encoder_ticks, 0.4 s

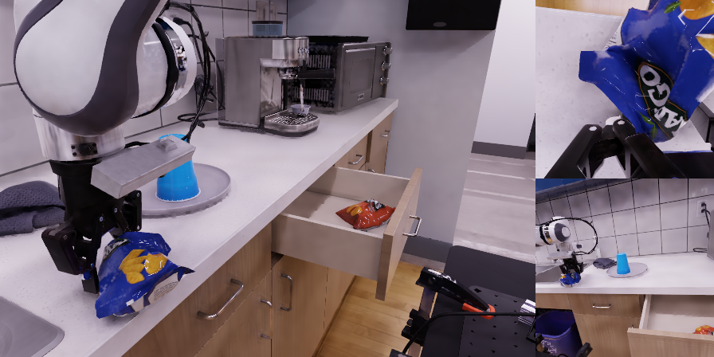R joints 21 28 -3 -115 2 143 4, 574 187 18, -1 0 -100, -18 98 0, 57. Camera 177 443 317, 48 -80 -36, -86 -51 0
2288,2368,2012,737,2074,3672,2094,57

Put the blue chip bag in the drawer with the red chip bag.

2292,2334,2012,692,2074,3689,2096,58
